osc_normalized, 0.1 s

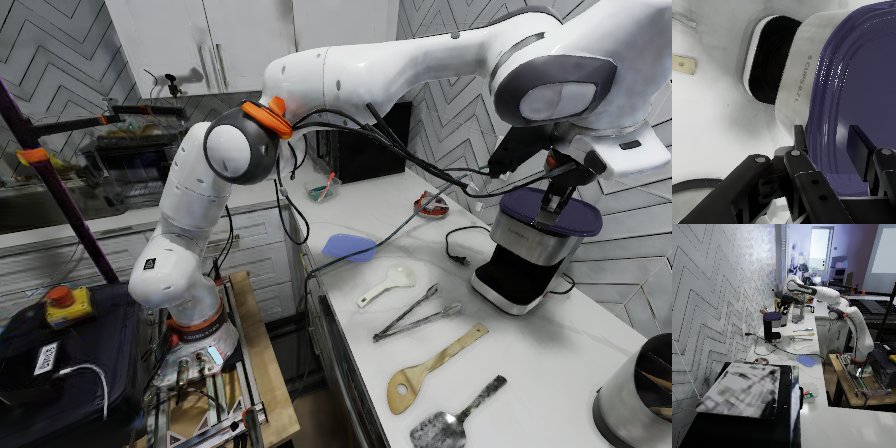R 662 -354 283, 33 13 -94, 87 34 35, 35. Camera 115 -564 573, 36 74 -57, 89 -45 -2

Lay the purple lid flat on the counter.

[0.001, 0.001, -0.016, 0.000, 0.000, 0.000, 0.21]
